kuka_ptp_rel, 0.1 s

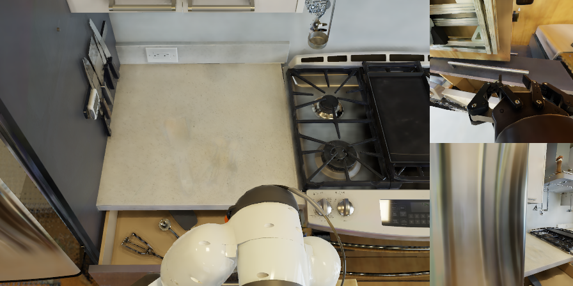R joints 83 -4 2 -160 -47 136 127, 108 303 -15, 48 -19 -86, 6 98 -18, 61. Camera -224 158 1245, 56 -2 -83, -4 -100 0

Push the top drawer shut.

PTP_REL {A1 0.08, A2 2.47, A3 -0.40, A4 0.73, A5 -2.32, A6 0.80, A7 2.80}
GRIP(60.9)
